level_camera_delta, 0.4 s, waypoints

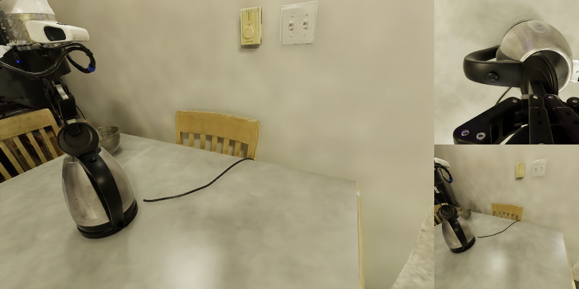R -337 159 442, 0 100 0, -72 0 70, 0. Camera 447, -4 45 89, 100 8 0

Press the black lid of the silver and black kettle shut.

R473535527500500500501
